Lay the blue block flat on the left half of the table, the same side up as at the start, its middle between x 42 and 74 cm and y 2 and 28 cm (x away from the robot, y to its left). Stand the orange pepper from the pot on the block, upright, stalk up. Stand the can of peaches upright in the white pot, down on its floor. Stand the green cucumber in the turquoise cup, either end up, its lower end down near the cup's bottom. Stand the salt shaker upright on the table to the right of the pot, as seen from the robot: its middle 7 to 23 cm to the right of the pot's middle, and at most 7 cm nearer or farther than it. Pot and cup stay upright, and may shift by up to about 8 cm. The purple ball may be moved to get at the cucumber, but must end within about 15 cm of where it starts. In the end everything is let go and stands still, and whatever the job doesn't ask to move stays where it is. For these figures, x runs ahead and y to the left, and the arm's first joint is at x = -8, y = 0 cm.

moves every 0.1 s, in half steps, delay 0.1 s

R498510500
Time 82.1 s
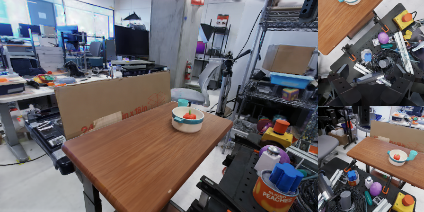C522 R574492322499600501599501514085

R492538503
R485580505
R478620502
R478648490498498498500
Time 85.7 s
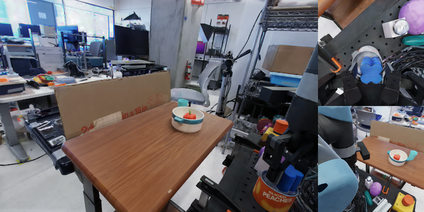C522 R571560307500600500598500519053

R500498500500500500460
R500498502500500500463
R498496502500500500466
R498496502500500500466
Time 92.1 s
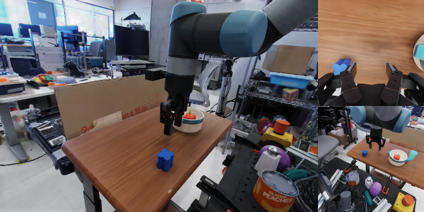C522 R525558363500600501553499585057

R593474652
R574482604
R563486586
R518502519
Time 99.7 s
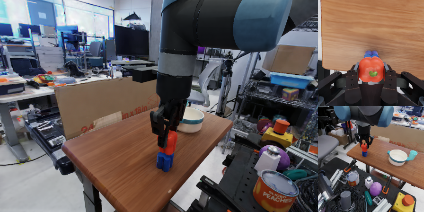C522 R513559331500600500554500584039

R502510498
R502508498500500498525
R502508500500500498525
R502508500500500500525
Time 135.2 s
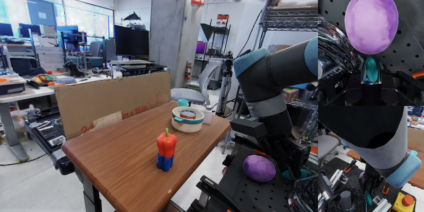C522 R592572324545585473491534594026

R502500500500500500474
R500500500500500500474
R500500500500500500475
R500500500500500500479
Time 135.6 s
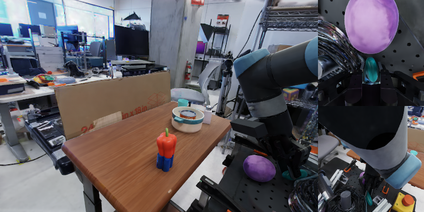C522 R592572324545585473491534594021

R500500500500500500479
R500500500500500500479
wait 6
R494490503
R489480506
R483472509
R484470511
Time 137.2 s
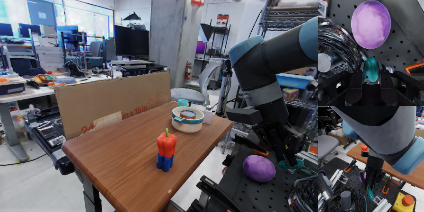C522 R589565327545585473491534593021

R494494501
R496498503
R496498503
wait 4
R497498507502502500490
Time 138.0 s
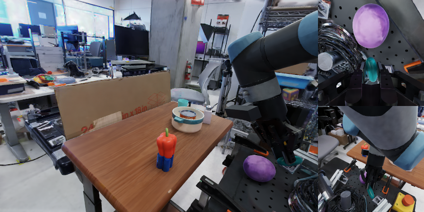C522 R588563327545585473491534594021

R490498524512506500490
R479494551524514500490
R468492579536520499490
R458484601547528501490
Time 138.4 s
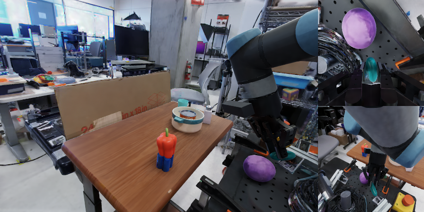C522 R585563333544587479496525597021

R447478620556534504490
R439466633565540508490
R433456643567546512490
R429444645572550517490
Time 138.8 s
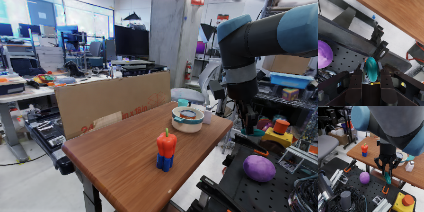C522 R575557356539592503519489598021

R427434644571552523490
R428426637573552529490
R431418631567552534490
R434414618564550537490
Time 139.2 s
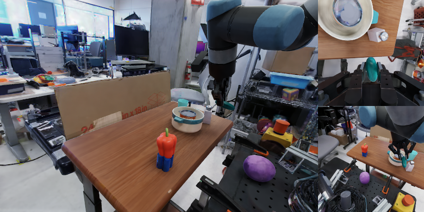C522 R560542385529588538557452567021

R440414605558548538490
R447418587554542539490
R454426571545536536490
R463438556536528532490
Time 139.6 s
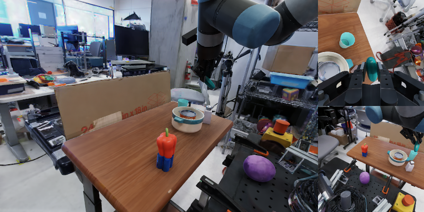C522 R551528401523578558581451533021

R473454540527522524490
R484472523517514515490
R494490509507506505490
hold
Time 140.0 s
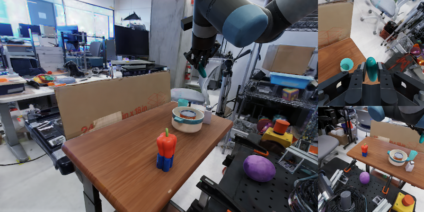C522 R547520407521571567590460515021

R500504500
R500504500
R500504500
hold
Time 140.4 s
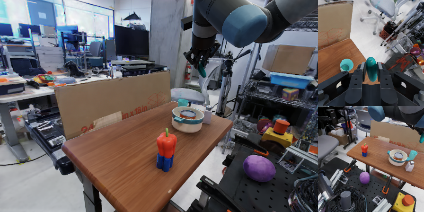C522 R547520407521571568590459515021

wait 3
R497504505503502504490
R490514514508506509490
R482528526515512516490
R476544535522516522490
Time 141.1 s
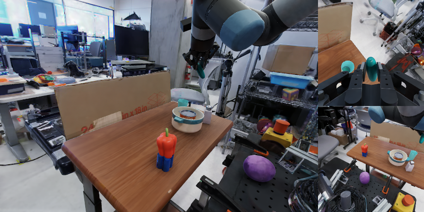C522 R546521409520569569592462511021

R471556540528520529490
R471564540531522535490
R474568535531524537490
R480568526531522537490
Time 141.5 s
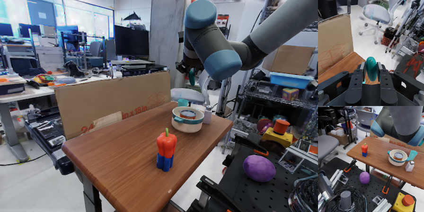C522 R540533417517558579598483492021

R485564517529520535490
R492558510524516532490
R495546505519514527490
R498530500511508516490
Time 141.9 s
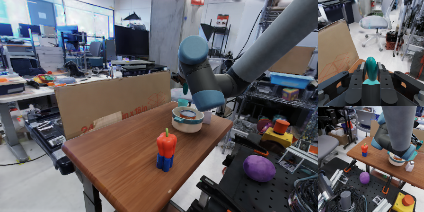C522 R538543419515549586598504480021

R498512500505504507490
hold
hold
hold
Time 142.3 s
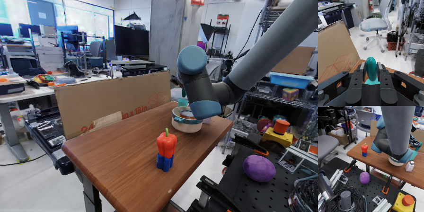C522 R538545419515546587597509478021

hold
R500512498
R499524496
R499534496
R499534496
R499532496
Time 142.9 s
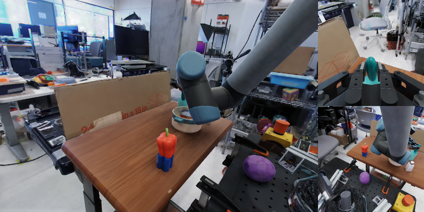C522 R538551419515546587597509478021

R499532496
R499532496
R500524498
R500516498
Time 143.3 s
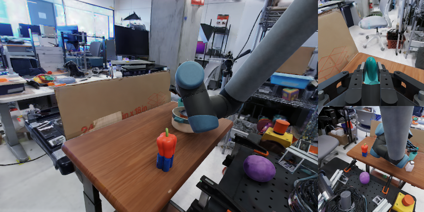C522 R538556418515546587597509478021

R500512498
R500510498
R500506500
hold
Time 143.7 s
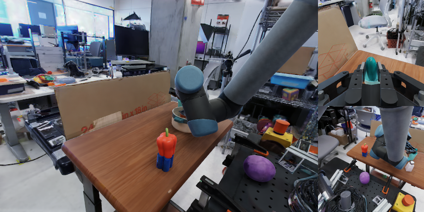C522 R537558418515546587597509478021

hold
R500500500500500500523
R500500500500500500523
R500500500500500500523
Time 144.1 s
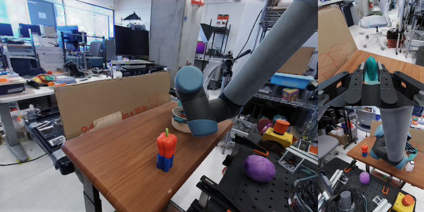C522 R537558418515546587597509478028

R500500502500500500516
hold
hold
hold
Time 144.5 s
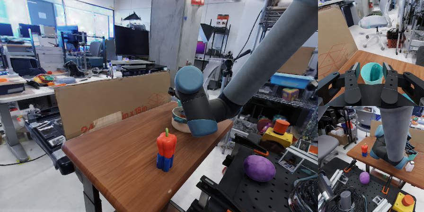C522 R537558418515546587597510478044

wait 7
R499490496
R499478494
R499466492
R499464492
R496464491500500502540
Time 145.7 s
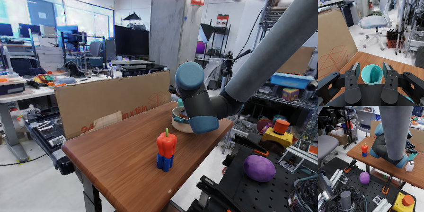C522 R538554417515547587597509478044

R496464491500500502540
R496462491500500500540
R496462491502500500527
R497472492502500500514
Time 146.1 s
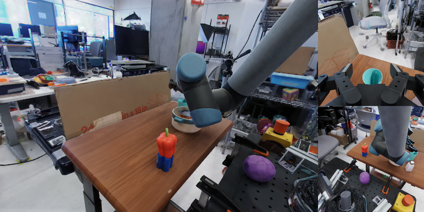C522 R537549416516547587597509478084

R497484494
R497492496
R497494496
R497492496
R498494498
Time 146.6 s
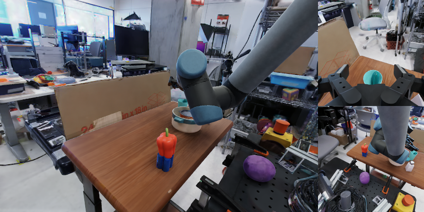C522 R537547415516546587597509478085

R498496498
hold
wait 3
R497452492
R491366475
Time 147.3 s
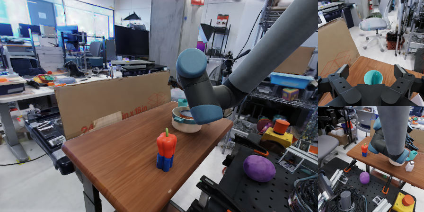C522 R537546415516546587597509478085

R493332463
R497390474
R500468490
hold
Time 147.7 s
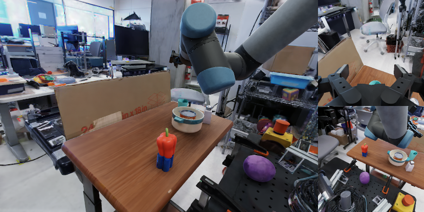C522 R536524410515546587597509478085

hold
hold
hold
hold
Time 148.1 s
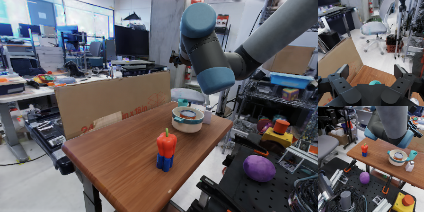C522 R536524410515546587597509478085

hold
hold
hold
hold
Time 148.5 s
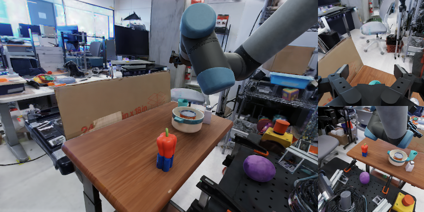C522 R536524410515546587597509478085

hold
hold
hold
hold
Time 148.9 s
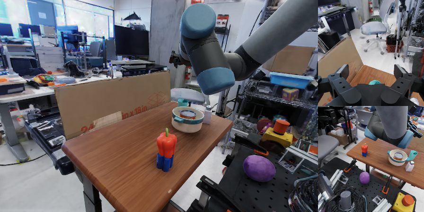C522 R536524410515546587597509478085

done
